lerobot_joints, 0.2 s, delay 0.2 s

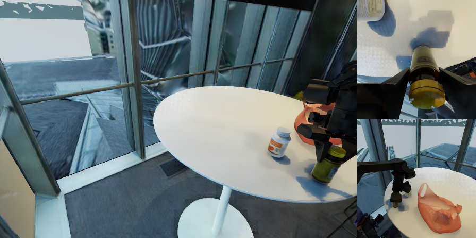R joints -4 125 114 -89 -9 33, 382 0 71, -17 18 -97, -62 -78 -4, 46. Camera 293 563 395, 73 -46 -49, -52 -86 4
{"j1.pos": -4.4, "j2.pos": 125.2, "j3.pos": 113.6, "j4.pos": -88.7, "j5.pos": -9.5, "j6.pos": 33.0, "grip.pos": 53}

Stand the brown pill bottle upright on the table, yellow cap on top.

{"j1.pos": -4.3, "j2.pos": 125.2, "j3.pos": 113.6, "j4.pos": -88.6, "j5.pos": -9.4, "j6.pos": 33.0, "grip.pos": 72}
